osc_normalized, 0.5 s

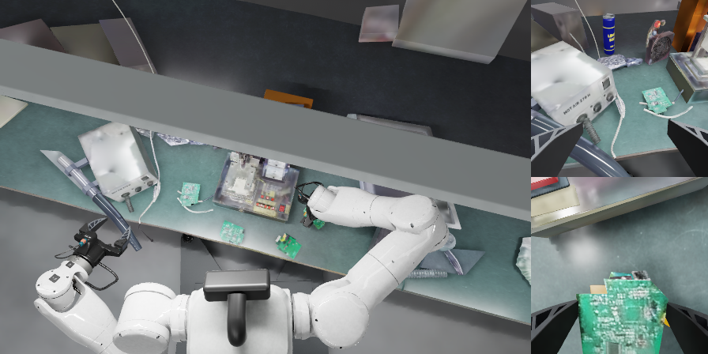R 334 -246 61, 13 4 -99, 81 -58 8, 77. L 261 419 245, 78 -29 -56, -36 -93 -2, 90. Camera 52 -47 1344, 31 -1 -95, -2 -100 1

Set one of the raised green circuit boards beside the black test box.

[0.002, -0.003, -0.019, 0.000, 0.000, 0.000, -0.41, 0.000, 0.000, 0.000, 0.000, 0.000, 0.000, -1.00]
